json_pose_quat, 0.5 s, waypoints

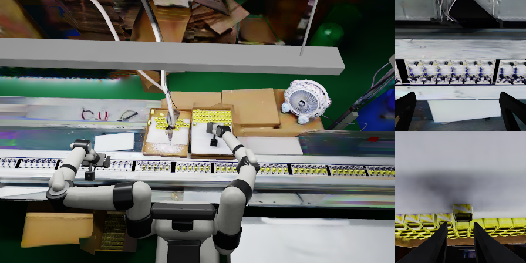R 617 -144 33, 58 -1 -82, 4 100 2, 28. L 308 479 119, 0 1 -100, -1 100 1, 89. Camera -111 -29 1288, 48 -1 -88, 2 -100 2
{"right": {"position": [0.617, -0.144, 0.033], "rotation": [0.303, 0.021, 0.953, 0.002], "gripper": 0.028}, "left": {"position": [0.308, 0.479, 0.119], "rotation": [0.002, -0.003, 1.000, 0.005], "gripper": 0.089}}

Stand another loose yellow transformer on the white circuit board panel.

{"right": {"position": [0.619, -0.143, 0.036], "rotation": [0.304, 0.010, 0.953, 0.000]}, "left": {"position": [0.307, 0.479, 0.119], "rotation": [0.001, -0.003, 1.000, 0.005]}}
